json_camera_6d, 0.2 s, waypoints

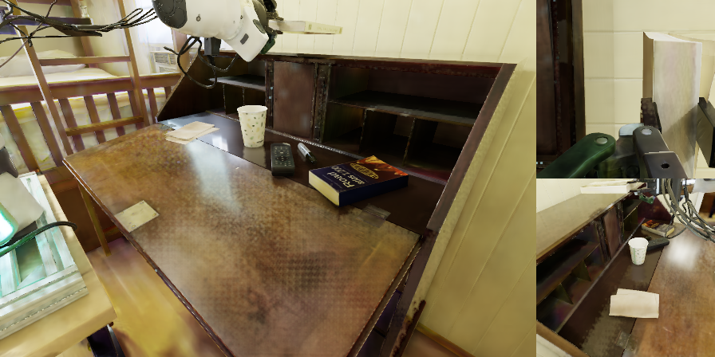R 24 -389 668, 51 -34 79, 5 -90 -43, 25. Camera 286, 0 -88 -48
{"arm": {"position": [0.024, -0.389, 0.668], "rotation": [-0.856, -0.256, 0.448, 0.048, -0.904, -0.425], "gripper": 0.025}}

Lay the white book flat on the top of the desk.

{"arm": {"position": [0.073, -0.379, 0.690], "rotation": [-0.847, -0.256, 0.466, 0.031, -0.899, -0.438], "gripper": 0.000}}
